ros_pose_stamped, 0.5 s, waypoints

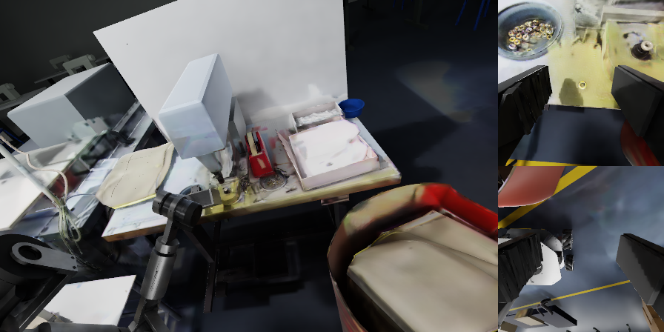R 501 -442 17, -21 2 -98, 0 -100 -2, 72. L 672 527 41, 55 34 -76, 52 -85 0, 58. Base. Head 30 44. Camera 329 20 590, 61 50 -62, 42 -86 -28
right_pose: {position: {x: 0.5009, y: -0.4420, z: 0.0173}, orientation: {x: -0.994, y: -0.003, z: 0.104, w: 0.012}}
right_gripper: {position: 0.0718}
left_pose: {position: {x: 0.6724, y: 0.5267, z: 0.0412}, orientation: {x: -0.904, y: -0.254, z: -0.332, w: 0.093}}
left_gripper: {position: 0.0581}
base: {forward: 0.0000, left: 0.0000, turn_left: 0.000}
head: {pan: 0.523, tilt: 0.768}

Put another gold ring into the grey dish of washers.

right_pose: {position: {x: 0.5008, y: -0.4422, z: 0.0173}, orientation: {x: -0.994, y: -0.003, z: 0.104, w: 0.012}}
left_pose: {position: {x: 0.6720, y: 0.5289, z: 0.0390}, orientation: {x: -0.905, y: -0.254, z: -0.327, w: 0.095}}
left_gripper: {position: 0.0512}
head: {pan: 0.522, tilt: 0.767}
